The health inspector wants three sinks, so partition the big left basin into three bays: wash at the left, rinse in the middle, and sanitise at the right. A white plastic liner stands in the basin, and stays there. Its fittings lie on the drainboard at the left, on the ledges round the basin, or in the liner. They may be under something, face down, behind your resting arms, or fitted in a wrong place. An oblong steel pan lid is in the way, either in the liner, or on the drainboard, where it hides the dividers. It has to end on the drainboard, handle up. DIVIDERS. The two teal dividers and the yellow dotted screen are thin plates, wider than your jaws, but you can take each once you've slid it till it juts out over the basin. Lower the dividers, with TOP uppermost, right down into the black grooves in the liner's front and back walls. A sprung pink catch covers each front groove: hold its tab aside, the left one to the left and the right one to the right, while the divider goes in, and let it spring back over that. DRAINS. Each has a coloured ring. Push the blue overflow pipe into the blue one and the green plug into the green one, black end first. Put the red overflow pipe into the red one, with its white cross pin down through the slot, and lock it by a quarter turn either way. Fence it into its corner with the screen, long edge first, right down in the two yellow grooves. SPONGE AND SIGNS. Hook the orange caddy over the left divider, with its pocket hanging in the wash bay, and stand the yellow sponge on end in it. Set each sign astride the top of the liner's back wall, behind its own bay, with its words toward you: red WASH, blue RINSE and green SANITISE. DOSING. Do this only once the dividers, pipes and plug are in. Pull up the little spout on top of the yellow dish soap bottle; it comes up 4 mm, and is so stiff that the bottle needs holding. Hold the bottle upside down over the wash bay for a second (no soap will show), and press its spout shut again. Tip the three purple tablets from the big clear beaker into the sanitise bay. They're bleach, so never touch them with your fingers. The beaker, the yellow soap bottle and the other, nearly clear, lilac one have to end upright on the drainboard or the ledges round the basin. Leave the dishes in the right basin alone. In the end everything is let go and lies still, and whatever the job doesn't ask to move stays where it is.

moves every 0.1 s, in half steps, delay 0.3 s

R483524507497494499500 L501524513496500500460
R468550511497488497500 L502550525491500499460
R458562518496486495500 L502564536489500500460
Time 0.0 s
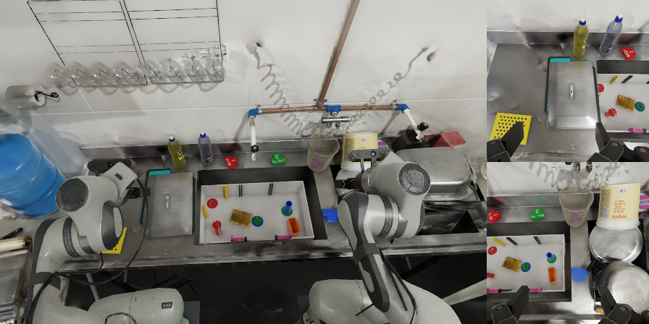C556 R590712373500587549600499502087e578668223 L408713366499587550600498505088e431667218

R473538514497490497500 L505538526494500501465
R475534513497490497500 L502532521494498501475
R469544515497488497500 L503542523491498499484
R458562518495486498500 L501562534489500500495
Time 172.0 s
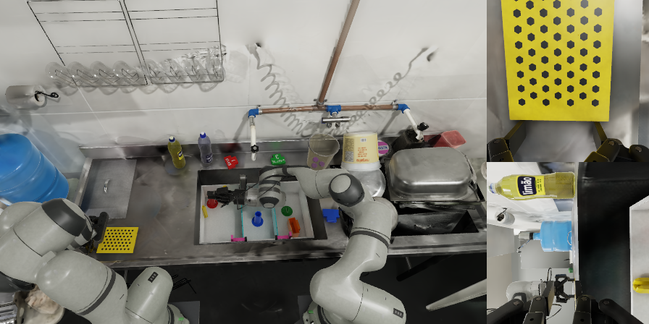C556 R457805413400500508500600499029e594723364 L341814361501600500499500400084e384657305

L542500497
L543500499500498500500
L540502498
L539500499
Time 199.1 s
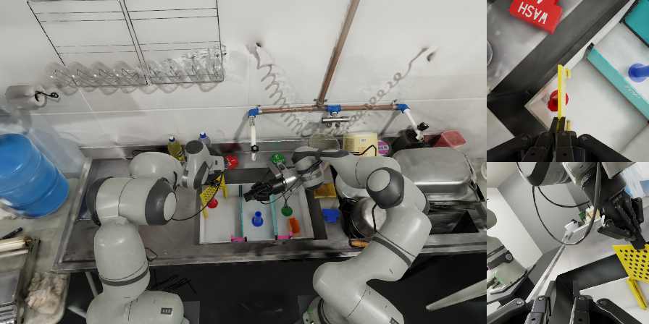C556 R501784398407514467478549584025e614691350 L462803425511599512574500433004e430662333

L490502491
L495500493
L502506499496500502496
L503510503493500503496
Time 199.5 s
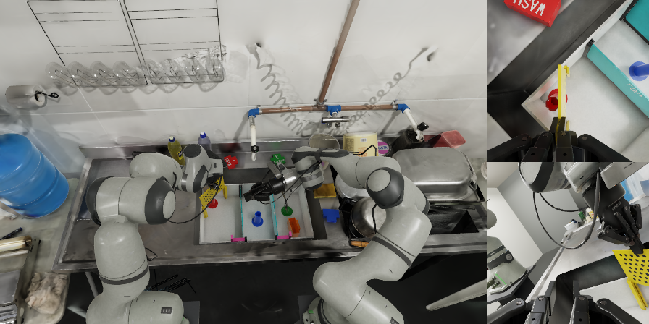C556 R501784398407514467478549584025e614691350 L462806423512599513574500433004e430663334

L507514506492500506496
L507514506493500505496
L506512504
L504512505497500503496
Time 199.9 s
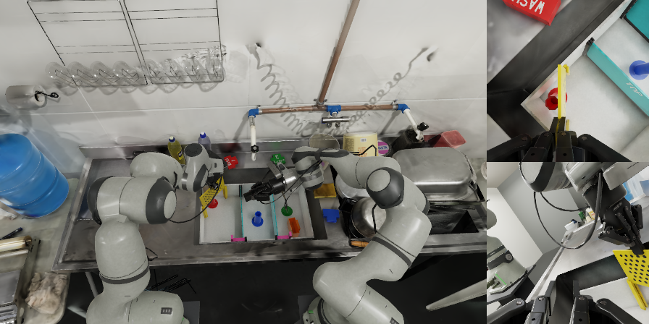C556 R501784398407514467478549584025e614691350 L462807424510599510574499433004e430664334

L502514504
L504516505
L501510502
L499504503
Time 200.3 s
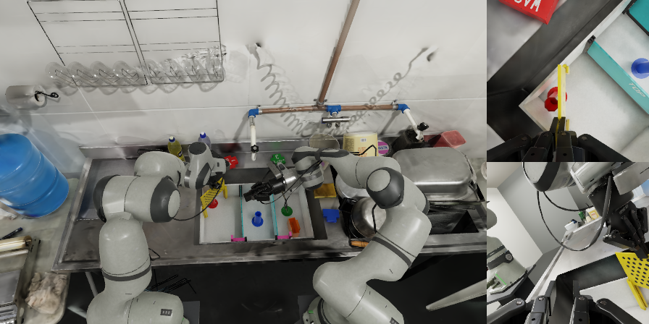C556 R501784398407514467478549584025e614691350 L463809425508599508574500432004e432666337

hold
hold
L500522500
L500544500
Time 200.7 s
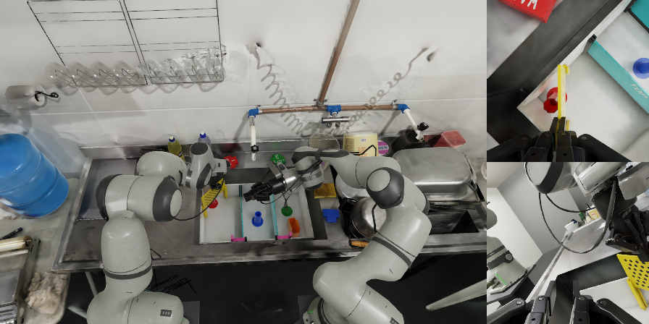C556 R501784398407514467478549584025e614691350 L463811425507599507574500432004e432668338

L501560502
L502558504
L502550504
L501548502
L501532502
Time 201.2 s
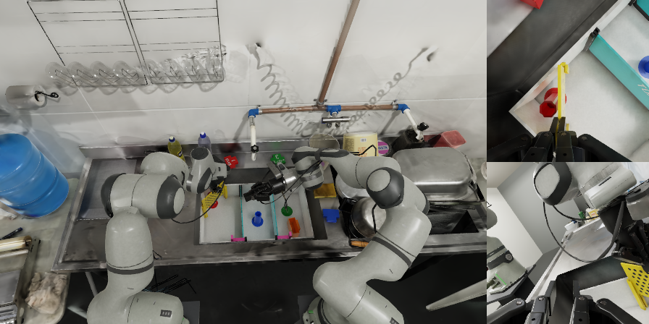C556 R501784398407514467478549584025e614691350 L463821425508599507574499432004e433673342

L501526502
L500522500
L500528500
L501526502
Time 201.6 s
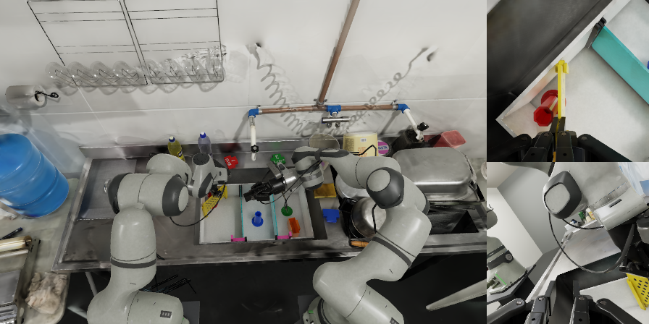C556 R501784398407514467478549584025e614691350 L463828425508599507574499432004e434678346

L501514502
L501510502
L500512500
L500516500
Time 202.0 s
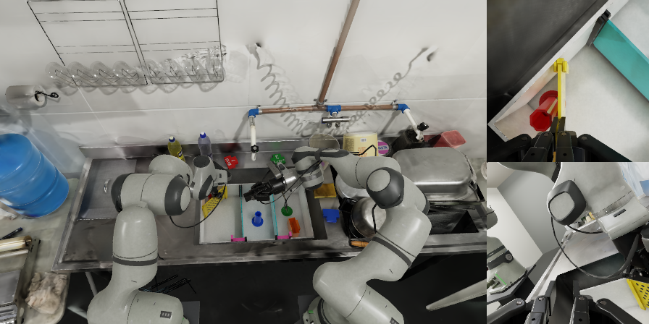C556 R501784398407514467478549584025e614691350 L463832425507599507574500432004e435681348

L500518500
L501516502
L500512500
L500510500
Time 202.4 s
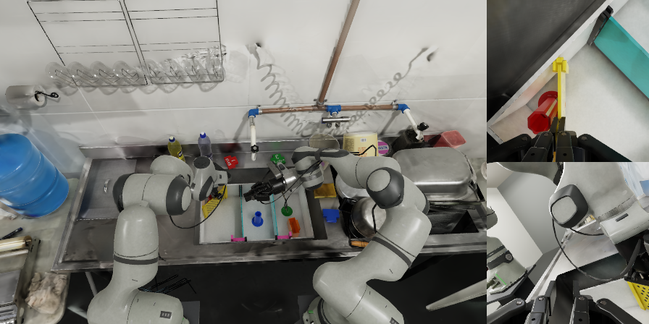C556 R501784398407514467478549584025e614691350 L463835425507599507574500432004e435683349

L500510500
L500510500
L502510499
L502510499
L500510500
L500510500
L502510499
L502510499
L502510499
L502510499
L502510499
L502506499500500500514
L502502499500500500514
L502502499500500500513
hold
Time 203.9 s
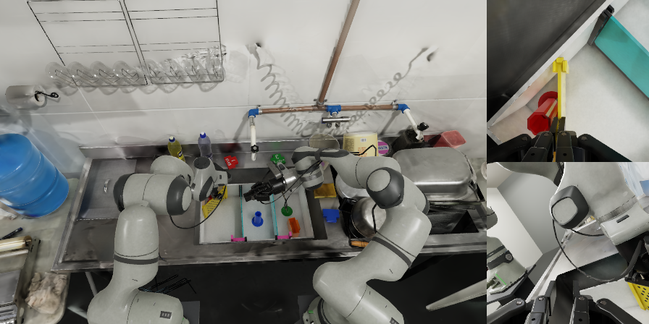C556 R501784398407514467478549584025e614691350 L463835425507599508574500432004e435683349

hold
hold
L497460497500500500540
L495420493498502501540
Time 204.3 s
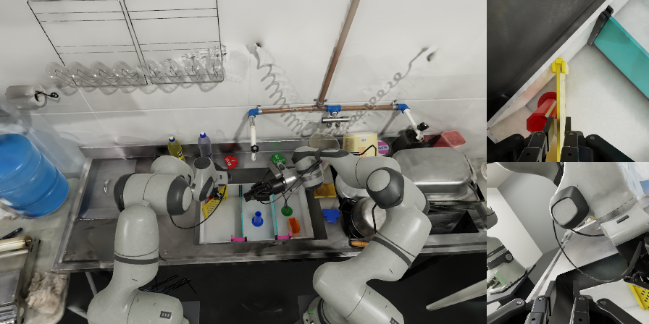C556 R501784398407514467478549584025e614691350 L463835425507599508574500432018e435682348

L503416492494516507540
L516446496492530512540
L526478504493534514540
L523478508494534516537
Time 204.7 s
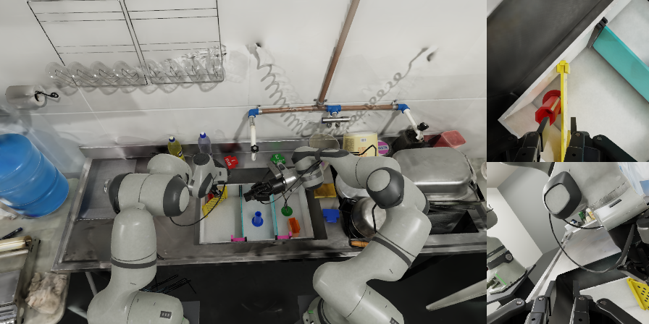C556 R501784398407514467478549584025e614691350 L463825425506600507572501430034e435677345

L513470510494534516528
L515472509493534514519
L515476511496536510510
L515476515497536508500
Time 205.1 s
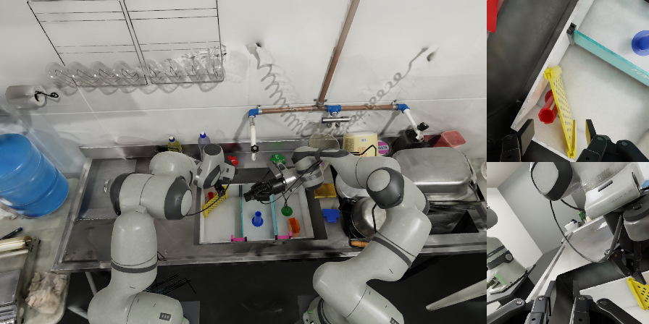C556 R501784398407514467478549584025e614691350 L468817426495600502548504413076e438673342

L511476517498536505500
L510474518498538505500
L510476519500538504500
L510478519501536502500
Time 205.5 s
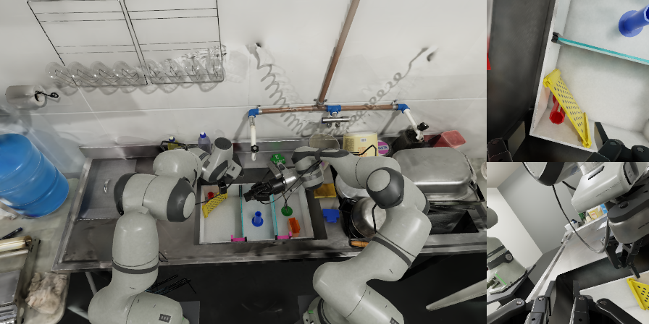C556 R501784398407514467478549584025e614691350 L470812428489599502526504403086e440673341

L509478522500536500500
L507478521500538500500
L508478523502538499500
L511480521502538499500
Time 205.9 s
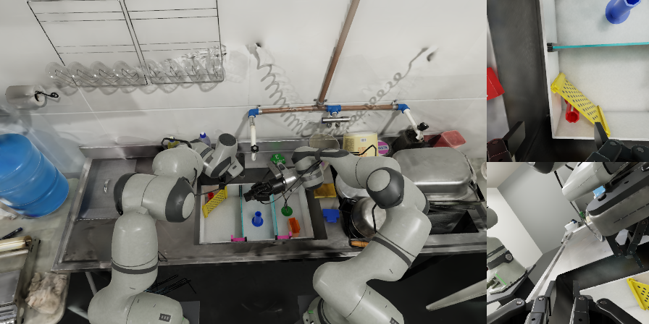C556 R501784398407514467478549584025e614691350 L473806433488599506493505400086e439673341

L511480526500538500500
L511482526500536500500
L514486529500536500500
L514490529498538501500
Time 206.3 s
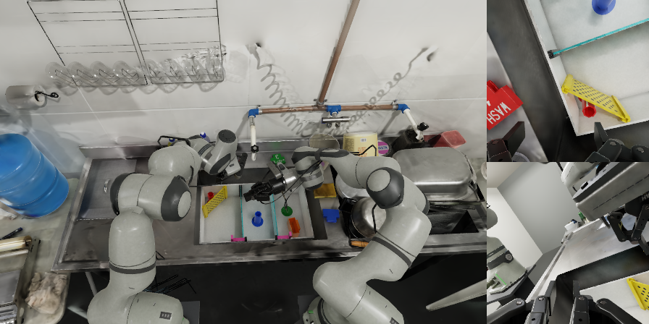C556 R501784398407514467478549584025e614691350 L475802438490599511465506407086e437673342

L518494532498538501500
L519494533498538501500
L521496534496538502500
L520498537495536504500
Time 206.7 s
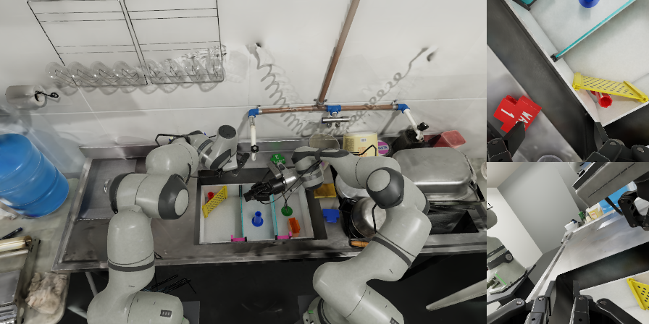C556 R501784398407514467478549584025e614691350 L478799444492599513443506418086e436674343

L520500537497534503500
L520502531496528502500
L514502522496522502500
L508500514498512501500
